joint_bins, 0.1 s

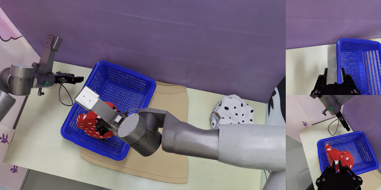R joints 119 8 -103 -109 137 32 -30, 298 188 282, 23 56 -79, 93 -37 1, 9. L joints -16 78 17 -104 -107 57 15, 459 360 155, 49 -31 -81, -14 -95 28, 40. Camera 113 7 1063, 35 9 -93, 25 -97 0

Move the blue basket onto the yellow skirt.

119 126 130 128 125 127 117 0 128 128 128 128 128 128 128 145
